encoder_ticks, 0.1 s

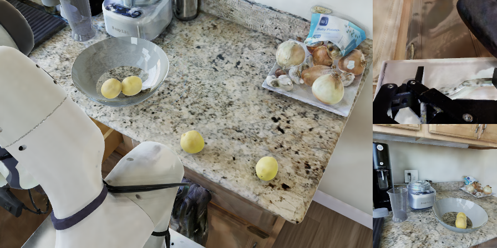R joints 90 40 -8 -129 -80 151 165, 130 453 -132, 54 3 -84, 4 100 6, 88. Camera -168 -206 846, 54 31 -78, 49 -87 0
3070,2504,1961,584,1135,3767,3927,88

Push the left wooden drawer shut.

3039,2536,1913,606,1114,3815,3878,88
